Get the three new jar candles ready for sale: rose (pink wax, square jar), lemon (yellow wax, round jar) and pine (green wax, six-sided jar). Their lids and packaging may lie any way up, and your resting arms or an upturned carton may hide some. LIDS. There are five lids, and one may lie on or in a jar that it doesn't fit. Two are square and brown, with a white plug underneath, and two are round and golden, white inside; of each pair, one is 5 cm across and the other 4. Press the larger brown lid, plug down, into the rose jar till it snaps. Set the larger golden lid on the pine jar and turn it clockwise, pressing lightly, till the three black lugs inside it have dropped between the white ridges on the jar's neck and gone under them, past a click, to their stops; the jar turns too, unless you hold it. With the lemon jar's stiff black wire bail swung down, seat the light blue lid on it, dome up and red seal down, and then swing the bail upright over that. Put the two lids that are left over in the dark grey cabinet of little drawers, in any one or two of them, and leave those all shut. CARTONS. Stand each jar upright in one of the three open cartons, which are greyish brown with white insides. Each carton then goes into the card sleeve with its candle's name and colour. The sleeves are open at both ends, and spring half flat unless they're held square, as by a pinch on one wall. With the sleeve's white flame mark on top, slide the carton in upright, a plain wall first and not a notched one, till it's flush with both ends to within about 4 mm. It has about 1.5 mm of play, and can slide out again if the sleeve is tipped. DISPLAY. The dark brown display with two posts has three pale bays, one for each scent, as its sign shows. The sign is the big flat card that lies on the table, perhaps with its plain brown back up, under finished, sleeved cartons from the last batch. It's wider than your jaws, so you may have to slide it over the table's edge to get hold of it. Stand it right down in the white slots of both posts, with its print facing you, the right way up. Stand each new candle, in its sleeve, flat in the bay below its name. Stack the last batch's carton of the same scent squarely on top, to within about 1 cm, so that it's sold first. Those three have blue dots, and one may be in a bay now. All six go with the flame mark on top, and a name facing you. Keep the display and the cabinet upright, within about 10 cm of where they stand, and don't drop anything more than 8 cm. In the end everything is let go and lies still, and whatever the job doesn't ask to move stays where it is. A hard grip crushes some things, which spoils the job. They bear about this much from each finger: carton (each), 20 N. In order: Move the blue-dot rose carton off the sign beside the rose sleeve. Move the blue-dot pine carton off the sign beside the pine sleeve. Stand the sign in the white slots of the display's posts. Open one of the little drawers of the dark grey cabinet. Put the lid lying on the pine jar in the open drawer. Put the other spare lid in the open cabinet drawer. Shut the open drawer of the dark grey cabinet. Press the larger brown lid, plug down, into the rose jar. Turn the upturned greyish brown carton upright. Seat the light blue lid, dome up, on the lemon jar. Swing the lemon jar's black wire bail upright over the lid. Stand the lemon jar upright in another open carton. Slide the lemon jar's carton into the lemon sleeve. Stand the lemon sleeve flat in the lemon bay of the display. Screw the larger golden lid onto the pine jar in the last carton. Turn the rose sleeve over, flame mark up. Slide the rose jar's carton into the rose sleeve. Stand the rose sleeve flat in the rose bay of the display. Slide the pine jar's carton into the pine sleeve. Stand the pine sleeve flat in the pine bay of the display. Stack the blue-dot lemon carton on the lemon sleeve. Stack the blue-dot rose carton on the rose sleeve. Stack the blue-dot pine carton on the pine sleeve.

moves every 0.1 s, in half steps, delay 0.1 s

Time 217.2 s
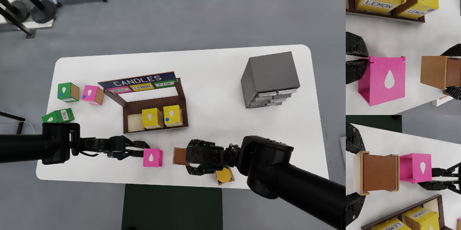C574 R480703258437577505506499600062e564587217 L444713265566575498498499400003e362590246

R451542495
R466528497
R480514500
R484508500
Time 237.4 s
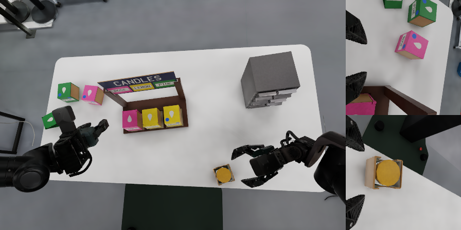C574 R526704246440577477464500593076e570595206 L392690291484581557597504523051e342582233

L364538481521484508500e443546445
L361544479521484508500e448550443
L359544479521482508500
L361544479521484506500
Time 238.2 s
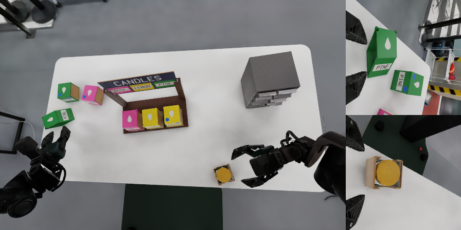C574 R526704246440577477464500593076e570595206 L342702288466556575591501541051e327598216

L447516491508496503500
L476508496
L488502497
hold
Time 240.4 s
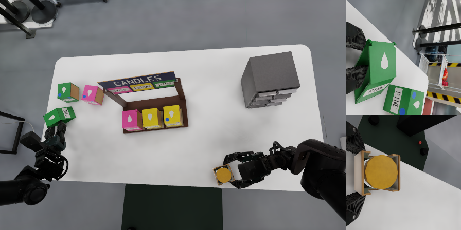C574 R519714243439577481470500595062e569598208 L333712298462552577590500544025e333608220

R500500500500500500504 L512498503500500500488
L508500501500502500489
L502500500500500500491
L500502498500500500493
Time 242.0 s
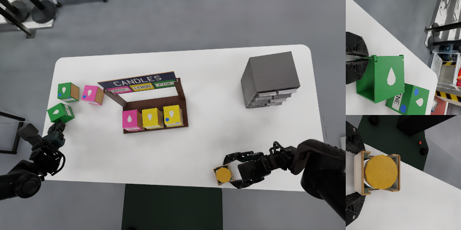C574 R519714243439577481470500595062e569598208 L335712298466564569590500544003e330601219

L500498500481500492500
L500498502483500492500
L500496504491500495500
L498494504
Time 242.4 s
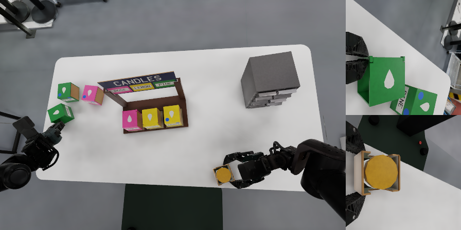C574 R519714243439577481470500595062e569598208 L335713297470574560590500544003e327595217

L500494504
L500496504
L503496506
L503496506
L503496506
L503496506
L503496506
L500496504
L500498504
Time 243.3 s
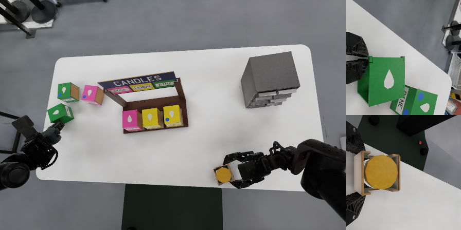C574 R519714243439577481470500595062e569598208 L335712298471574560590500544003e327595216

hold
hold
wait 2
R500486500 L527498487492514501500
R500474500 L556496475484526500500
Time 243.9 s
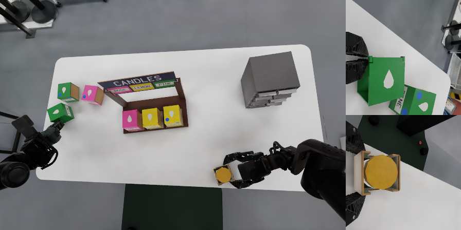C574 R519713243439577481470500595062e569598208 L336712298472575560591501542003e327594216

R498476502 L546494478488520499500
R477478514 L544494478490520501500
R456478522500502500500 L555498469486528501500
R458480520 L546498474490522499500
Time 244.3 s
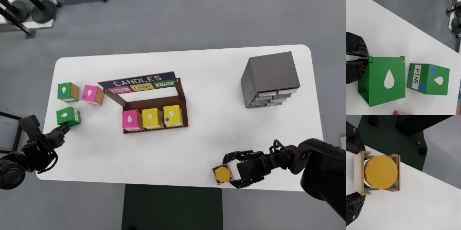C574 R517709244439577481471501596062e570596206 L346712293481580557596504526003e326591215

R450488525 L538498478492518499500
R441498530500502500500 L542500472492520501500
R427496535 L550500471490524499500
R452496521e490508517 L532502481492516499500
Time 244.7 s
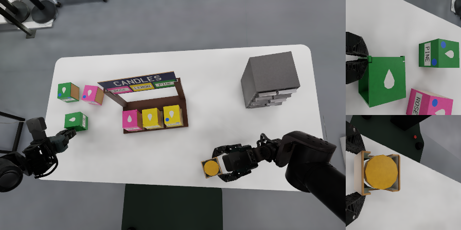C574 R507708250439577482473500596062e568595210 L355711288490584554599505511003e326588215

R452498521500500502500e490510517 L530500481494516501500
R442500526 L542500474494522501500
R429498531500502502500 L551502469492524499500
R450498521 L532502479494516499500
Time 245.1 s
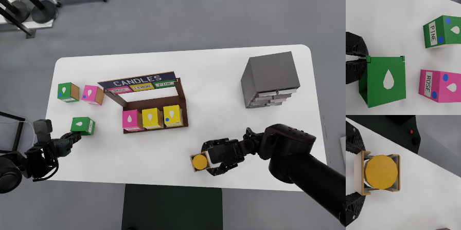C574 R496708255438577483474500597062e565596216 L363711284497586551600505497003e327586216

R452500521 L532500479494516499500
R442502528500502500500 L540502474494522499500
R429498535 L549502469494526499500
R454498520 L530502479496516498500
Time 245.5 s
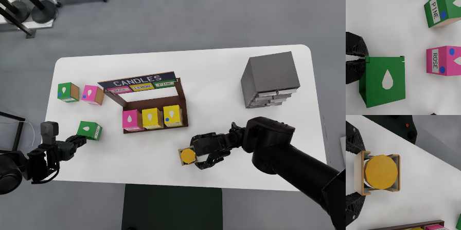C574 R485708261438577484475500597062e560597222 L370711280505588548598504483003e327584217

R454498520500500500500 L534502477496516498500
R444502529 L542502474496522498500
R427498535502502500500e465518529 L551500469494526497500
R454500522e481516514 L530500479496516498500e500500502
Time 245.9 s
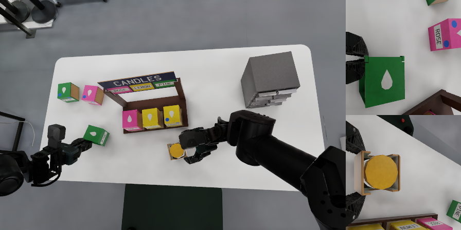C574 R475708266438577485476500597062e554598227 L378711276513589544595502469003e329582219

R461504512 L538500478498520498500e502502504
R457512512 L558502472498530496500
R463508512 L548502477498524496500
R476510504 L548500481498524496500
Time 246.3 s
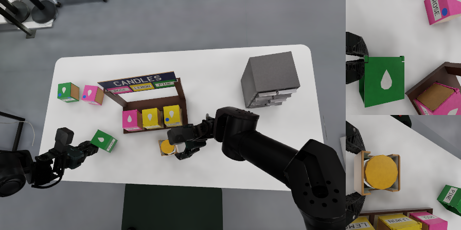C574 R467709269438577485477500597062e549601231 L387711272521589540589499454003e330582221

R484516500 L562500478499532494500
R488512497 L547500484500524496500
R492506499 L546502482500524496500
R492504503 L563502482501534494500
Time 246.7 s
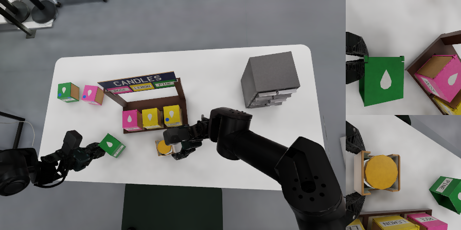C574 R464712269438577485477500597062e547603232 L397711269531588535579496439003e333581225

R492504501 L545500488502524496500
R496502500 L546500494504522496500
L562500496505530491500
L546502498503522494500
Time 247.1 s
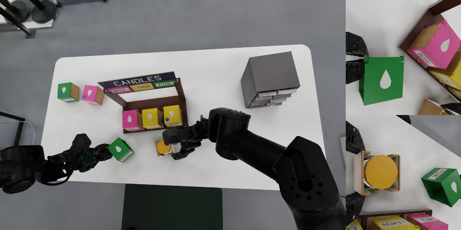C574 R463712269438577485477500597062e546603232 L408711266541586530565495424003e337582229

L542502502503522494500
L560502502507530491500
L545500506505520493500
L542502502505520493500
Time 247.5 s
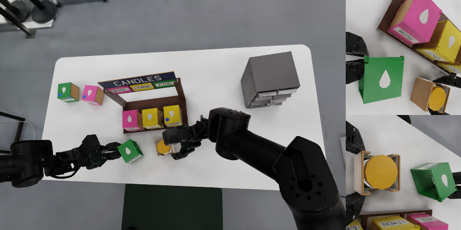C574 R463713269438577485477500597062e546603232 L418711267551583525550495414003e342584234

L549502505507526491500
L541502504505518493500
L531504507506514495500
L533504507506516495500
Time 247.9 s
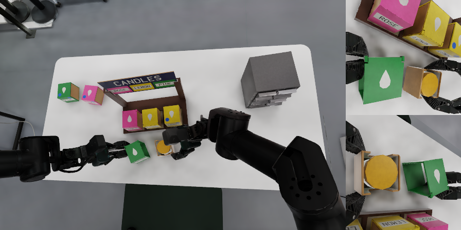C574 R463712269438577485477500597062e546603232 L426711268558579520538496407003e346586237

L531502509506514495500
L519502506504508496500
L516502504502506498500
L514504505502506498500
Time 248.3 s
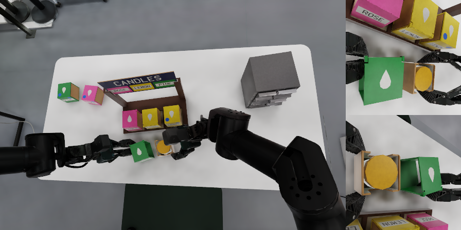C574 R463712269438577485477500597062e546603232 L431712269562577518530498405003e349589239

L518500504504508498500e502512502
L514502503504508498500
L514502505502506496500
L513502505502506496500
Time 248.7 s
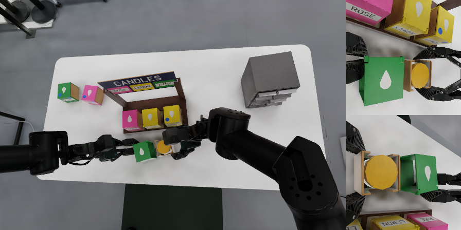C574 R463712269438577485477500597062e546603232 L435712270564575516525499403003e350590239

L510502503
L504500502
hold
hold
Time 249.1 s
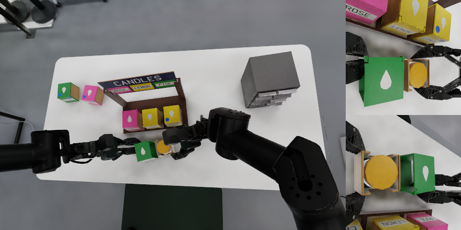C574 R463712269438577485477500597062e546603232 L436712270565574515523500403003e351591240

hold
L500502502501500506500
L500504500499500512500
L502502500497502514500
L502500500497502514500
L500500502499500514500
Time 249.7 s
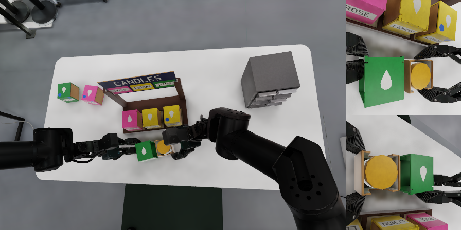C574 R463712269438577485477500597062e546603232 L436713270559579514523500403003e354589242

L498502500499500514500
L500502500499502508500
hold
hold
